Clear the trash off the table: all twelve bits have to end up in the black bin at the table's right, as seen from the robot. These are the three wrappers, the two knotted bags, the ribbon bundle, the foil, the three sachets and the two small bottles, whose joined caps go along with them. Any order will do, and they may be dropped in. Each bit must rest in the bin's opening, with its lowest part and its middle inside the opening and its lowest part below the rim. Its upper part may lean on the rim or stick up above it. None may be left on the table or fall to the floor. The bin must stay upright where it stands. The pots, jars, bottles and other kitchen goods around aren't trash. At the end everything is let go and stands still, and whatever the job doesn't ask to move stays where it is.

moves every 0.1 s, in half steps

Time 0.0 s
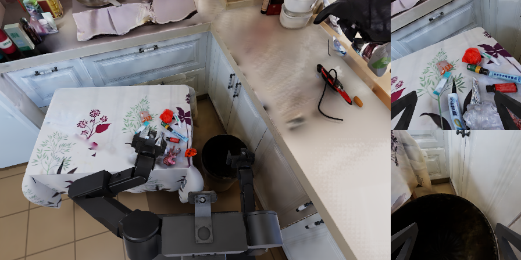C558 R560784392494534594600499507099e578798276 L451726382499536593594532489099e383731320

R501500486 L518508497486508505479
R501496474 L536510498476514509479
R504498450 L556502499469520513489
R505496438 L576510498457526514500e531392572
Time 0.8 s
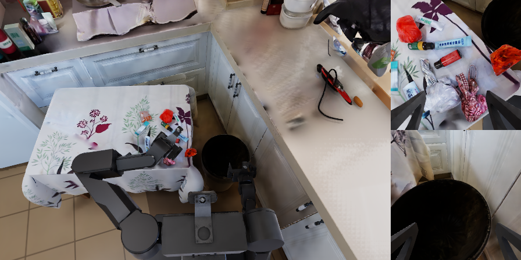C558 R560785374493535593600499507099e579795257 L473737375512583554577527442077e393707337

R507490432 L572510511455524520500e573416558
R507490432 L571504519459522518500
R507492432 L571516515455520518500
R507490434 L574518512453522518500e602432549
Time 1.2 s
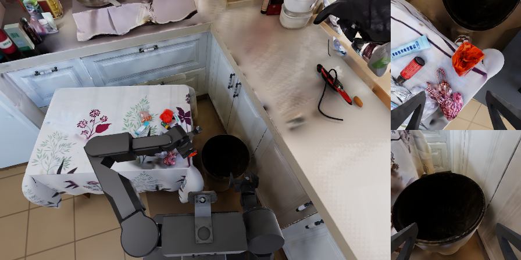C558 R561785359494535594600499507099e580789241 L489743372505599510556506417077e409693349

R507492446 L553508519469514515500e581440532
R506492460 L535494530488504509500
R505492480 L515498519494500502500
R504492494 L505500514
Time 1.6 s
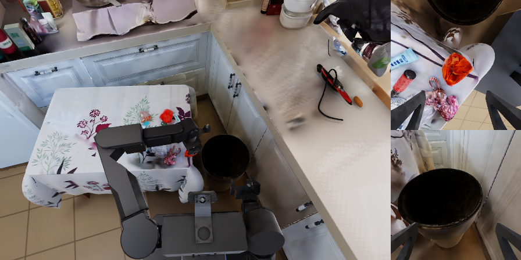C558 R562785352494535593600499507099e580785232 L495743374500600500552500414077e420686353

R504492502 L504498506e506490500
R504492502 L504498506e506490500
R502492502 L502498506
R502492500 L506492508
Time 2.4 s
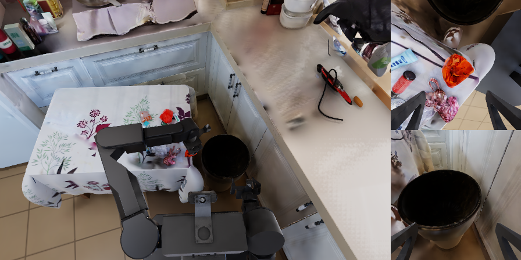C558 R563784352494534594600499506099e580785232 L495744374500600499552499415077e420685353

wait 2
L502532500
L500566500
L496588492e516518511
L497598486494502504500e519516513
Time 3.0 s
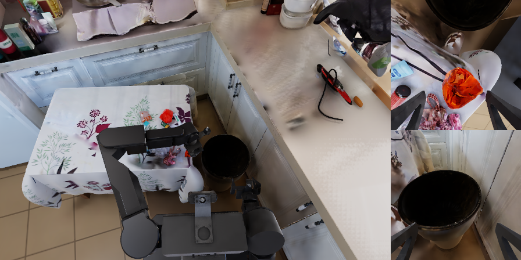C558 R563784352494534594600499506099e580785232 L496755376501600501552500415077e421688354

L495566488496502506500
L500536490
L498522490496502502460e510492502
L498514490496502502460e508488500
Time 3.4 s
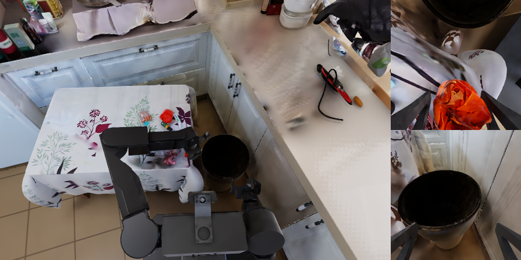C558 R563784352494534594600499506099e580785232 L496762374500600499552499414053e424689355

L494506496500500504460
L500498500502500500460
L498500498500502500464
L498500498500502500465
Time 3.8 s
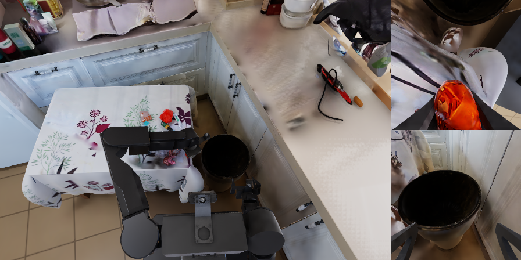C558 R563784352494534594600499506099e580785232 L495763374499600499552499414036e424687355

L498500500500500500466
L498500498500500500466
L498476498
L498452500
L508420504e507428480
L512406507e513414475
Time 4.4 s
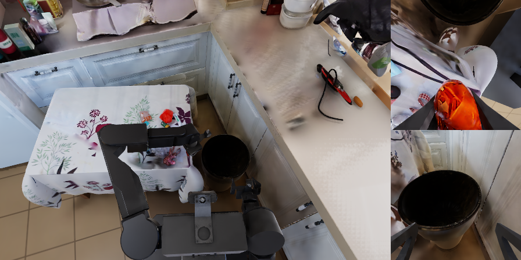C558 R563784352494534594600499506099e580785232 L496754373500600497551497414036e424682353

L511426517506500502490
L521464513
L516494505e524480499
L506500502e514482497
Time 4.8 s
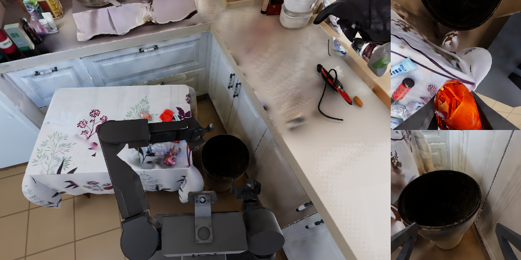C558 R563784352494534594600499506099e580785232 L499744375500600499551499414036e428672351

L496500506
L500500504
hold
hold
hold
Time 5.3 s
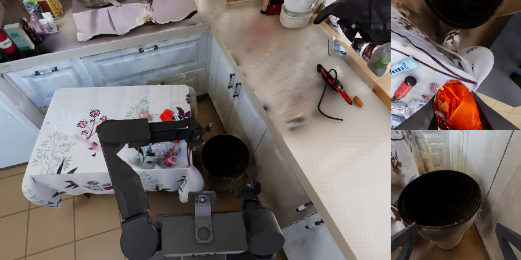C558 R563784352494534594600499506099e580785232 L498744376499600499551500414036e428671351

hold
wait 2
L533504514500504496490
L565508527502510494490
L602526543504516492490
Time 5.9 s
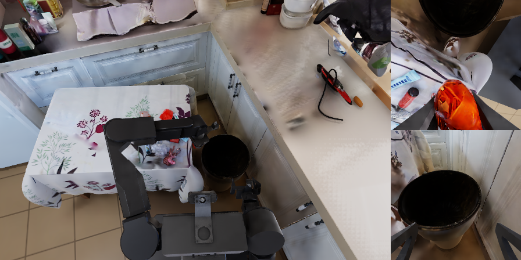C558 R563784352494534594600499506099e580785232 L507744380502600501546500411036e436672353

L620546550502520490490e608534539
L620562554503518488490e612548535
L609568561506514490490
L601578559502512490490
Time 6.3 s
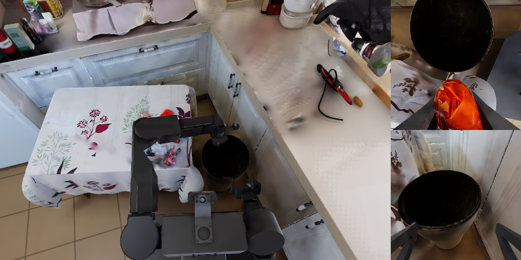C558 R563784352494534594600499506099e580785232 L533755389512599503530499404036e457681360

L601584559502514492490
L574562548502508494490
L544540536502500496490
L511518525502500498526e512530503
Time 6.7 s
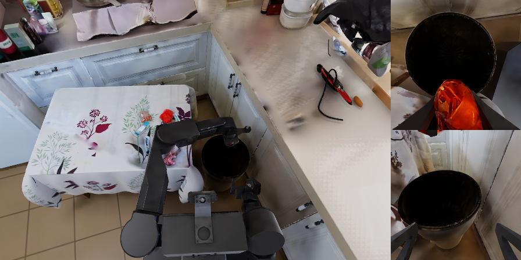C558 R563784352494534594600499506099e580785232 L548766395516599503521500402037e473693362

L493506520500496500526e496518504
L498502504498496498522
L494504502500498500505
L494504500
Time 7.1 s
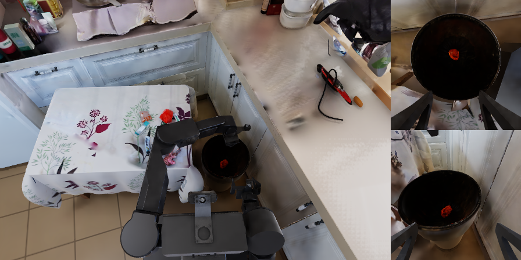C558 R563784352494534594600499506099e580785232 L548766396517599504522501402059e473694362

L494504500
L494504500
L494502500
hold
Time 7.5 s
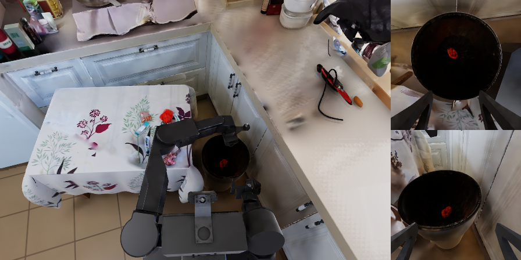C558 R563784352494534594600499506099e580785232 L547767397517599504522500403059e472694362

hold
hold
hold
L473484485496484504534
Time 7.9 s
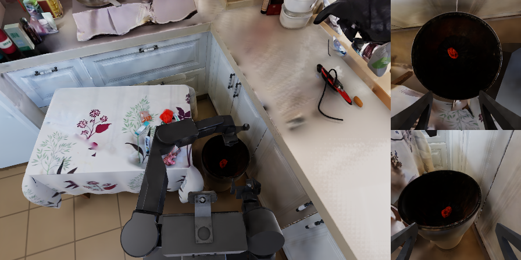C558 R563784352494534594600499506099e580785232 L546767397516599504526500403065e470693362

L443466473492468506534
L408444456490456508521
L392420451490444510500
L387422437490448510500
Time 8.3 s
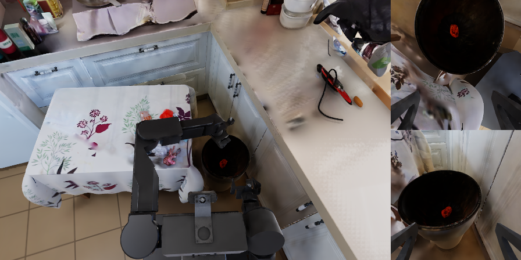C558 R563784352494534594600499506099e580785232 L526756390509600500564494423092e453685361

L387434431488450509500
L383450428486448509500
L379456436490446510500
L375466436490444510500
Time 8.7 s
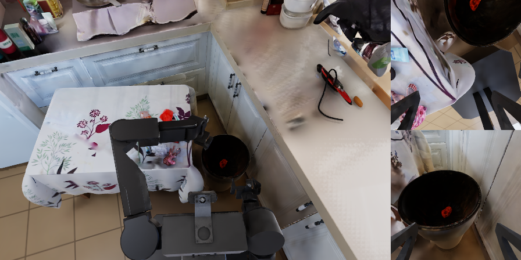C558 R563784352494534594600499506099e580785232 L501747378503600491592493461092e433677354

L375472436488444509500e394506463
L375484436488444509500e394526463
L379496436488442507500
L410506446488462505500
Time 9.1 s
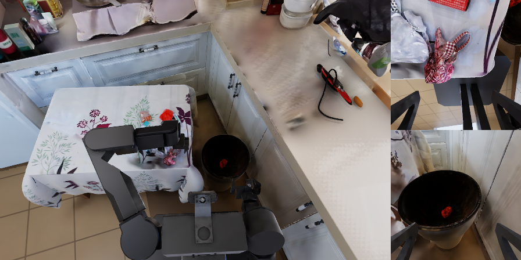C558 R563784352494534594600499506099e580785232 L475743367502599484600499505092e413679347

L445502467494480504500
L481500483496492502500
L498500492
hold
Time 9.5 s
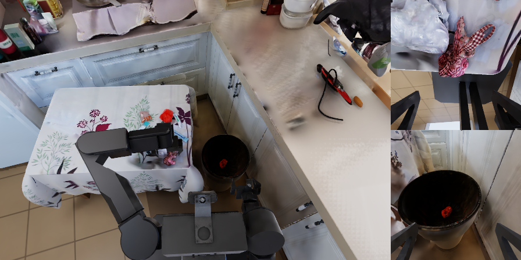C558 R563784352494534594600499506099e580785232 L470743364502598482599500512092e408681344

hold
L498532494500500500496
L494564494500498500500
L495586486
L494582492
